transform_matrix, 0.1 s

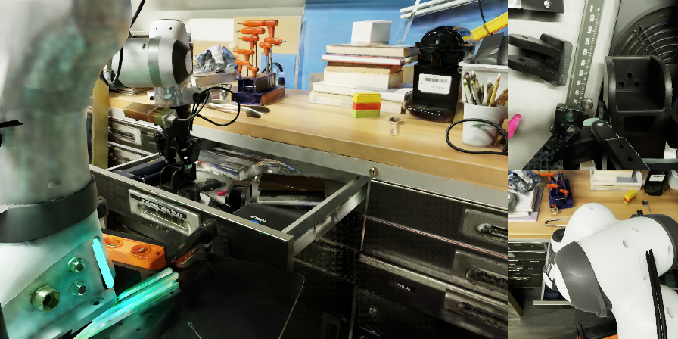R 465 133 237, 0 0 -100, 23 97 0, 45. Camera -294 -398 584, 86 37 -35, 40 -92 0
matrix: -0.973 0.229 0.001 0.465 0.229 0.973 -0.001 0.133 -0.001 -0.001 -1.000 0.237; gripper: 0.045

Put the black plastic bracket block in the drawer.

matrix: -0.973 0.229 0.000 0.465 0.229 0.973 -0.002 0.133 -0.001 -0.002 -1.000 0.237; gripper: 0.059
